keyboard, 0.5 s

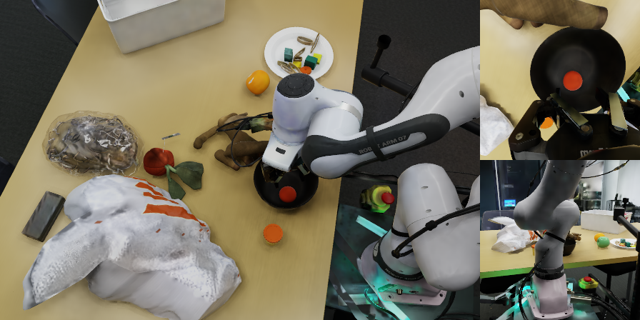R 119 984 446, 5 99 -14, 96 -1 27, 62. Camera 1074, -1 89 46, 100 1 0

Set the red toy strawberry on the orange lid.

> d2 f34 s7
